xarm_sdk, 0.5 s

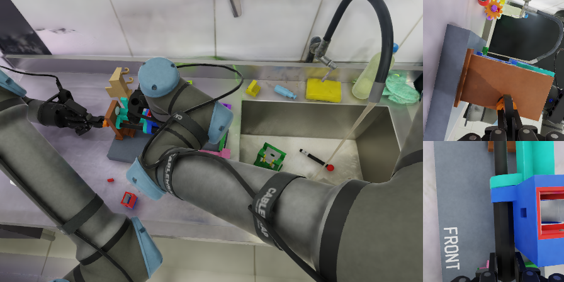R 458 183 347, 19 11 -98, 98 -12 17, 21. L 485 427 341, -11 -99 1, 30 -2 95, 8. Camera 73 10 1020, 47 8 -88, 9 -100 -4
right.set_servo_cartesian([457.5, 182.5, 347.2, 169.9, -7.7, 84.3])
right.set_gripper_position(199)
left.set_servo_cartesian([485.5, 427.4, 340.6, 89.3, 17.6, -6.6])
left.set_gripper_position(82)

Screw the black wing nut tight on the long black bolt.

right.set_servo_cartesian([457.5, 183.0, 347.3, 169.9, -7.6, 84.3])
right.set_gripper_position(0)
left.set_servo_cartesian([484.2, 422.7, 342.0, 89.5, 17.5, -6.5])
left.set_gripper_position(2)
